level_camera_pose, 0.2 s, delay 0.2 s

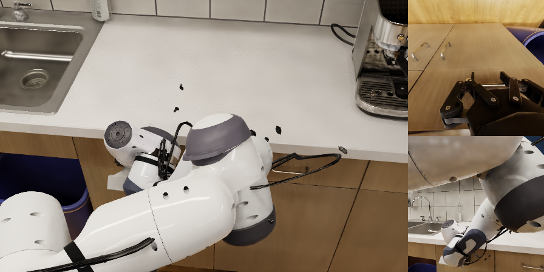R -175 1019 906, 6 88 48, -99 1 11, 70. Camera 1062, 0 70 71, 100 0 0
R456755476506588548401501511070

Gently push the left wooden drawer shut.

R455752471506590543401501511087
